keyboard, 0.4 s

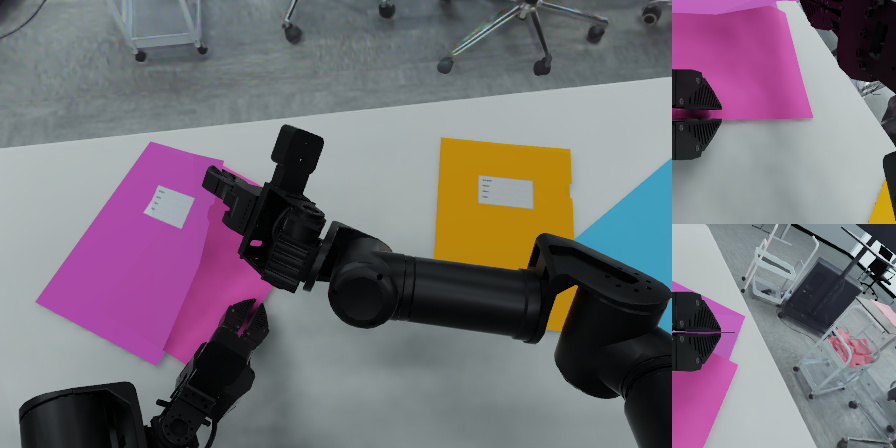R -183 674 365, -58 51 64, 73 67 12, 1. L -126 745 174, 18 64 75, 82 33 -47, 9. Camera 770, 0 92 39, 100 0 0

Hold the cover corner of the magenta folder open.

R> x1 L> a26 f1 w11 i2 q3 j3 x9
